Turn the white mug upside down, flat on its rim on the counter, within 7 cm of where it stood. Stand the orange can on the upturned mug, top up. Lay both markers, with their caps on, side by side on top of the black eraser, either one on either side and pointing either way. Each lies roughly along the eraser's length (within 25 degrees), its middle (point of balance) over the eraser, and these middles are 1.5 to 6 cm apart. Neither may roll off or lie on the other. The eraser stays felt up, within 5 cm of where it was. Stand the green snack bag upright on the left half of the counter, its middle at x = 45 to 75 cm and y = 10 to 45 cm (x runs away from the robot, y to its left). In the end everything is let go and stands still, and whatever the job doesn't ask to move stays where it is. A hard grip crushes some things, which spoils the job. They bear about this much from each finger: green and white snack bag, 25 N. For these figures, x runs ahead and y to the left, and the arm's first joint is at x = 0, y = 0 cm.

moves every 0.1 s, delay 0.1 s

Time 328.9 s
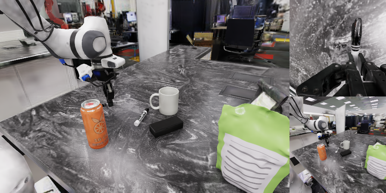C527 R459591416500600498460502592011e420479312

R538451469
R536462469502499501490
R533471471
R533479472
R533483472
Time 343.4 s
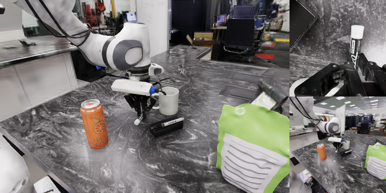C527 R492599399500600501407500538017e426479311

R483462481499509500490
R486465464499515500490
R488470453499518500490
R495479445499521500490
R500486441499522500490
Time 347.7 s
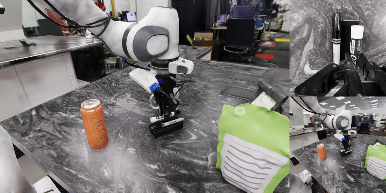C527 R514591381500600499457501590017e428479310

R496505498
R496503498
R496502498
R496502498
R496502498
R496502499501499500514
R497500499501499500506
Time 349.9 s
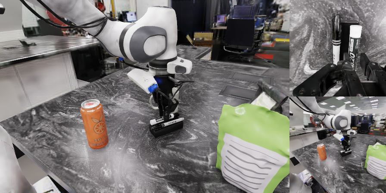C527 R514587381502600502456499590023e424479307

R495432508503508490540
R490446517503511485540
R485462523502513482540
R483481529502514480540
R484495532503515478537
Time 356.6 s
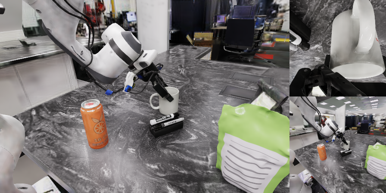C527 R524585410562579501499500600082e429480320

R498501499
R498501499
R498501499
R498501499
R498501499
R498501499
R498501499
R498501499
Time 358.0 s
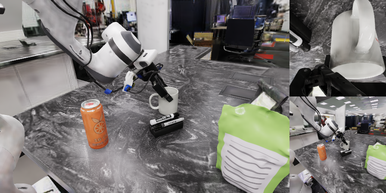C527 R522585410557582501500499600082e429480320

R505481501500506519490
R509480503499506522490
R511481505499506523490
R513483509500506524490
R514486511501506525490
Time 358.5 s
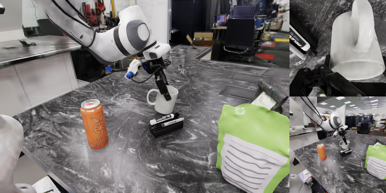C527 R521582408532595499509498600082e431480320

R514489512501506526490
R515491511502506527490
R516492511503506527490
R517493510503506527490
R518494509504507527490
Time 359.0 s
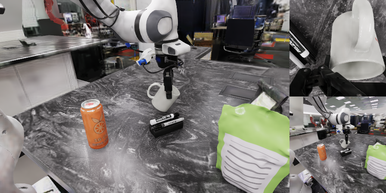C527 R522582410499600502519499598082e443484323

R517495509505507527490
R517496509505507527490
R516497508506506527490
R516498508507506527490
R515499507507506527490
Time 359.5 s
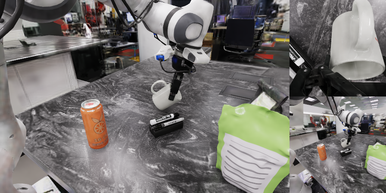C527 R524585411468594511528499596082e459491325

R515500506508507527490
R515501505508507527490
R514502504509506527490
R513504503510506527490
R512505503509505525490
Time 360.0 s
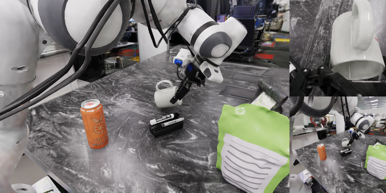C527 R526589413442577525538499592082e474501326

R512506502508505522490
R511507501505503516490
R509509500503501511490
R507505499501499506490
R506500498500499503490
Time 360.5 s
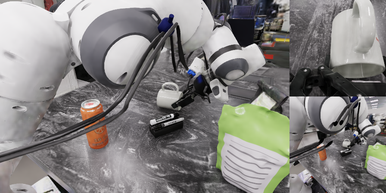C527 R528594415430562534544499590083e483510325

R505500497
R505500497
R505500497
R505500497
R505500497499499502514
R505500496499499501507
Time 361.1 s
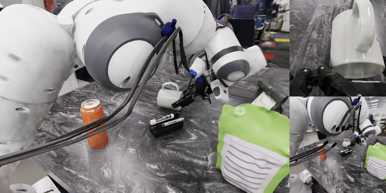C527 R528593415429562535543499590082e484511325

R505498495496499495507
R505494495493499489500
R503488496490500482500
R502484498488501476500
R497483499486502472500
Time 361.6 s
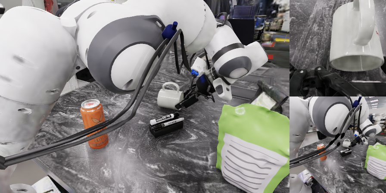C527 R532593414435570530541499591089e482509326

R491483497485502471500
R487485494485502470500
R486488490485502470500
R485491488485503470500
R485492486486503471500
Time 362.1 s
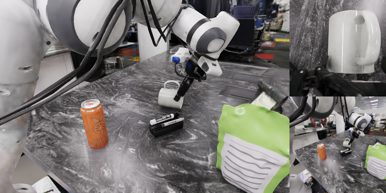C527 R531589418463591516540500592089e469498329

R484494487487503471500
R484495487487503471500
R484496487487503471500
R484497488488503471500
R485498489489502471500
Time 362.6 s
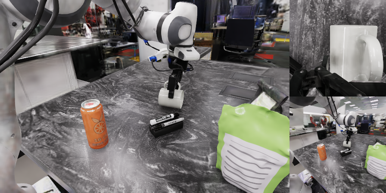C527 R526588420495600500541502591089e455490330

R486500490489502471500
R487501490490501471500
R488503490490501471500
R489504490491501472500
R491505490491500472500
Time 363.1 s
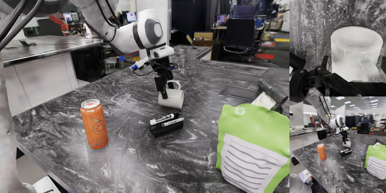C527 R523590420529594483542503591089e447487333

R493505490492500475500
R495505489492500477500
R497505488493501481500
R499506488493501483500
R500507489493501484500
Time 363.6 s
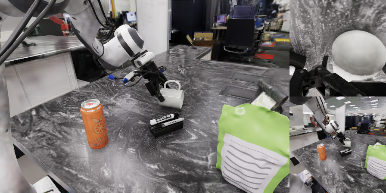C527 R522592420554580475542500591089e445488336

R500506489493500485500
R499504490495500490500
R498502491497500494500
R498498491499500497500
R498496491
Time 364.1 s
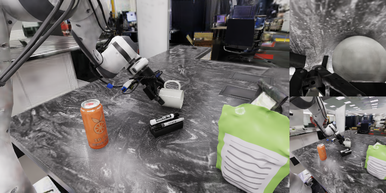C527 R522595420563572471542500591089e445490340

R498496491
R497496491
R497496492
R496496492
R497497493
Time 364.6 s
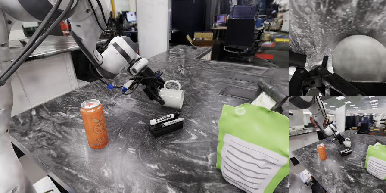C527 R522595419564571470542500591089e445490339

R497498495
R498499497
hold
R500502502
R501502503
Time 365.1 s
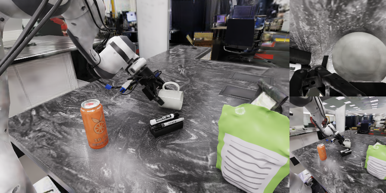C527 R521593417564570470542500591089e443488338

R501503503
R501503503
R501502504500500501460
R501502503500500501460
R501502503500500501460
R501502503500500501460
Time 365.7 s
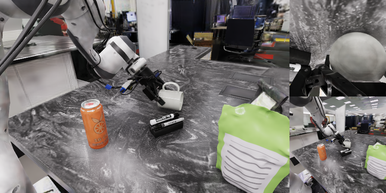C527 R521593417564570470542500591081e443488338

R500492502502500505460
R500483502504500509460
R499478501507500516490
R499474499509499520490
R500472496510499522490
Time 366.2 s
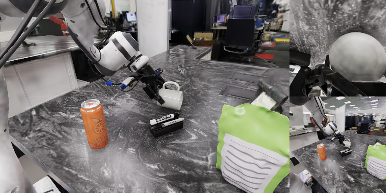C527 R521592418555580474543500590081e443487335

R500472494511498523490
R499473494511498523490
R498474495511498523490
R498476496511498523490
R497477497511497523490
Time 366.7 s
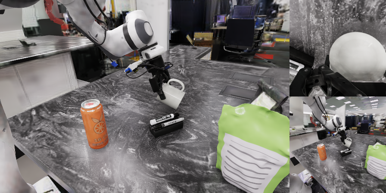C527 R521586416527595486545500590081e442484329

R497479497512497524490
R497480496512497524490
R496482495511497524490
R494482495510497525490
R493484496510497525490
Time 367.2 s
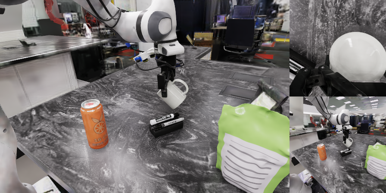C527 R521583414499600502544499590081e444484326

R493486499511497526490
R494489501512497526490
R495491502512497527490
R496493502513497527490
R496493503513497527490
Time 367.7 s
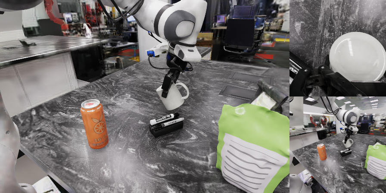C527 R519582411469594515545500589081e451487325

R496493504513497527490
R496493505514497527490
R496493506513497525490
R496494506512497523490
R497494506509497516490
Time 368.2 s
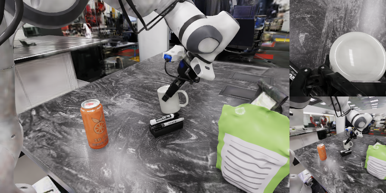C527 R519585410444579527545502589081e462492326

R497494506507497511490
R496495506505497507490
R494496506504497505490
R494496505504497505490
R494495504503497504490
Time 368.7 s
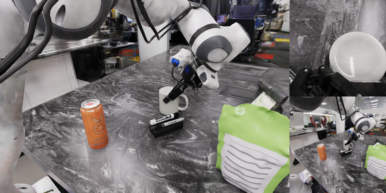C527 R519586411439574530545501589081e467495326

R494495504503497504490
R494495503503497504490
R494495503503497504490
R494495503503497504490
R495495503503498503514
R497495503502499502508
R498495502501499502508
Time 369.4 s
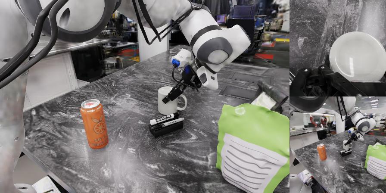C527 R518586411437572530543501590084e468496327

R499495501
R500496501
R500498501
hold
hold
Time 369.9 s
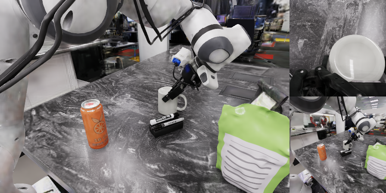C527 R518585412436570530542500591089e468496327

hold
R506492496
R512484493
R519476491
R523472489
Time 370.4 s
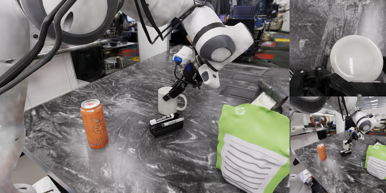C527 R520581411435570530542499591089e469497326

R530462485
R535454481497501498500
R533449470495502494500
R530447461493502491500
R524449454491503488500
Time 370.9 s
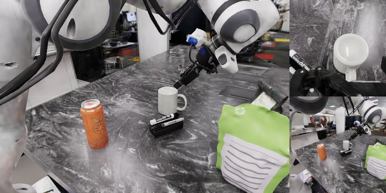C527 R530564403437571531543498590089e470496323

R519448451490503487500
R514456451490503486500
R512463453491503487500
R511474454491504487468
R511481453491503488468
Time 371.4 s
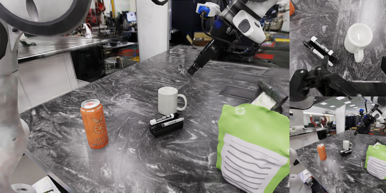C527 R538547387449582527545498589087e465492319

R511488451491503488469
R511492450491502488480
R510497448492502487489
R510500447492502487500
R511503448492502486500
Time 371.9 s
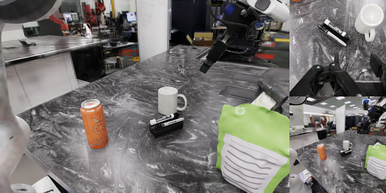C527 R543542371460589521549501587056e459488316

R512504448493501485500
R512504448493501485500
R511503448493501485500
R511502448492501485500
R511501448492501485500
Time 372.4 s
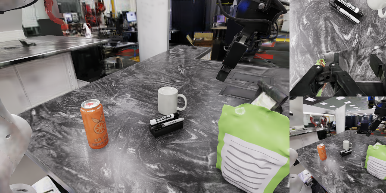C527 R549543353473595515552501585056e452485313

R511501448492501485500
R511500448492501485500
R507501461494500488500
R505500464495499489500
R505500467495499490500
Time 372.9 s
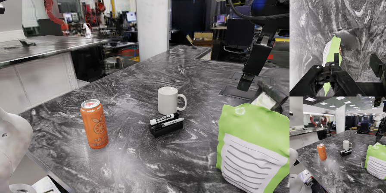C527 R554542338485599508555501583056e446482310

R506499467495499490500
R504500474496499491500
R504500477496499492500
R503500479496498492500
R503500480496498493500
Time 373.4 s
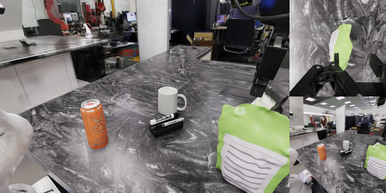C527 R557541331492600505557501582056e443481309

R503499481496498493500
R502499481497498493500
R502499482497498493500
R502499482497498493500
R502499483497498494500
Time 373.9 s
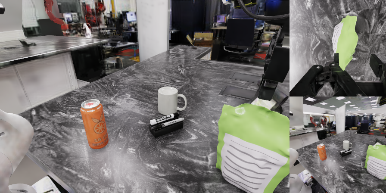C527 R558541327495600503557501582056e442481308

R501500486497498495500
R500500489497498495500
R500501491498498495500
R499501492498498495500
R499500493498498496500
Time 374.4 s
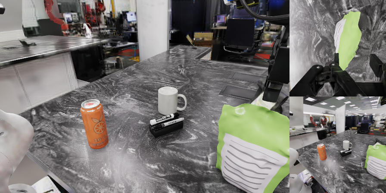C527 R558541325496600502557501582056e441481308

R499500493498498496500
R498500494498498497500
R498500496499498498500
R498501499
hold
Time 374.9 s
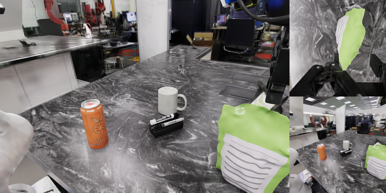C527 R558541323500600500556500583056e439480308

hold
R502501501
R502500501
R502500500
R502500500
R502500500
R502500500
R502500501
R502500501
R502500501
R502499501
R502499501
R502499501
R502499501
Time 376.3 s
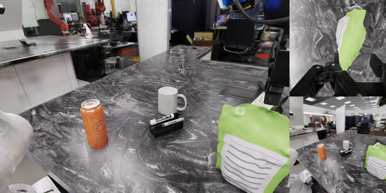C527 R558541323500600500555500583056e438480308

R501499500
hold
hold
hold
hold
R500507502500506500488
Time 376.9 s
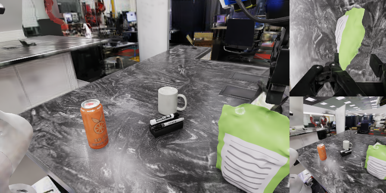C527 R558541323500600500555500583056e439480308

R501514505500511500488
R502523506500515500491
R503531508500515500500
R502527506500511499500
R499526504500507499500
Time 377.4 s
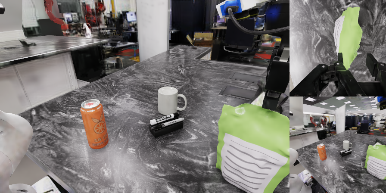C527 R560547325499600500565501576044e440480308

R498523502500505499500
R496521502500504499500
R496519502500503499500
R496515502
R496513502
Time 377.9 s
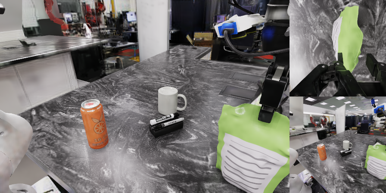C527 R560553325498600500567501574044e441481308

R496512501
R497513501
R497513501
R497513501
R496510501
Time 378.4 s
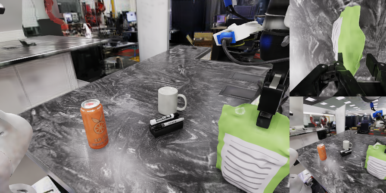C527 R560557325498600500567501574044e441481308

R496508501
R496505501
R497504501
R497504501
R497504501
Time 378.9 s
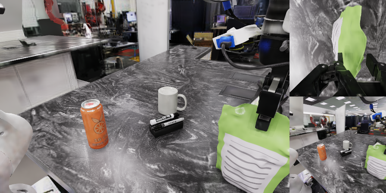C527 R560558325499600500567501574044e441481308

R496503501
R496501501
R496499501
R496498500
R497498500500500499478
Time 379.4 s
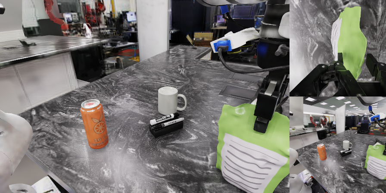C527 R560559325499600500569500573044e440480308

R499498500500500499478
R500499500500500500481
R501500500500500500490
hold
hold
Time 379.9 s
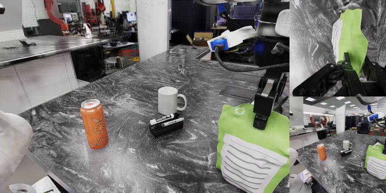C527 R559558325500600500569500573022e439480308

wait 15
R500484502
R498468503
R490454511
R481445518
R480456516
R482469512
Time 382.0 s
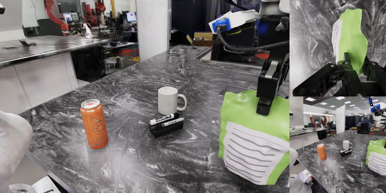C527 R559547329501600500569499573022e439480308

R485483505
R488491501
R489493500
R489493500
R491492501
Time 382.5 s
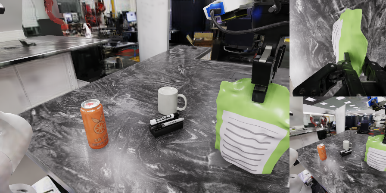C527 R557545330500600500569499573022e437480308

R493493501
R495495500
R498498499
hold
R500502499
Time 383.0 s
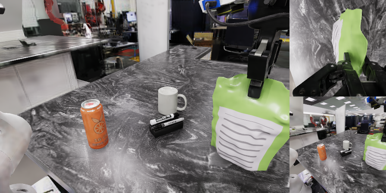C527 R555542330500600500569500573022e436480308

R500502500
R500502500
R500502501
R500502500
R500502500
R500502500
R501502500
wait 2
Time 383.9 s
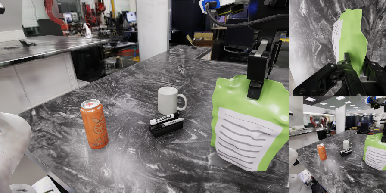C527 R555543330500600500569500573022e435479308

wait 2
R490498505500496500500
R478495510500493500500
R466492515500489500500
R455489517500487500500
R449487517500486499500
R446487517500485499500
R446489518500485499500
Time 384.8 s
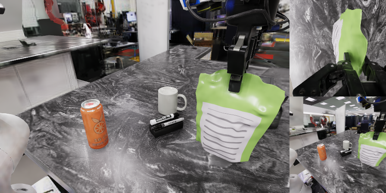C527 R544540337500600500559501581022e427479307

R447491519500485500500
R449493521501485500500
R451494523501485500500
R453495526501484500500
R454496529502484500500
